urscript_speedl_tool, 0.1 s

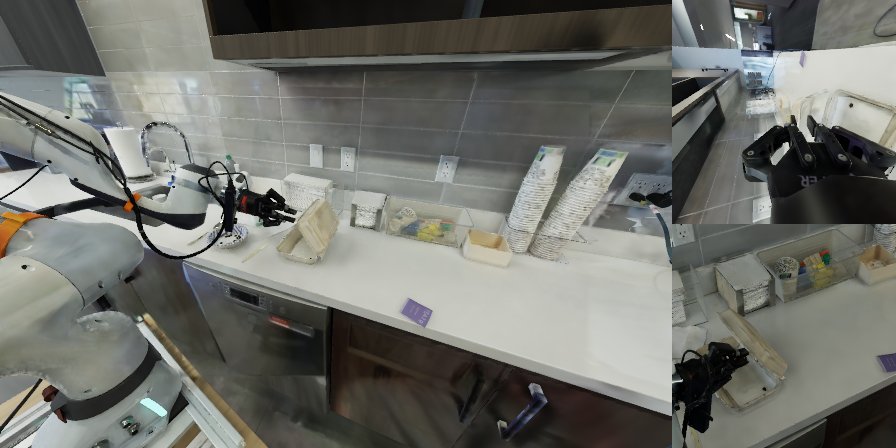R -133 317 617, 96 23 -15, -22 97 5, 26. Camera 492, 1 49 87, 100 -3 0

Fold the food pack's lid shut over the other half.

speedl(in_tool([0.000, -0.039, -0.014, -0.48, 0.11, 0.00]), a=5)
rq_move(180)
